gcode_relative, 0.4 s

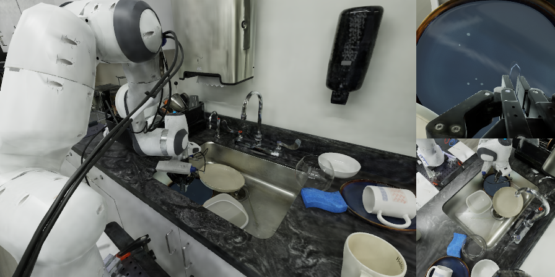R 456 205 -95, -2 -2 -100, -45 89 -1, 12. Camera 4 -368 498, 66 60 -44, 66 -75 -5

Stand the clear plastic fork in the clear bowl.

G91 G1 X-22.7 Y-61.2 Z90.8 A-7.0 B4.8 C20.7 S0.0
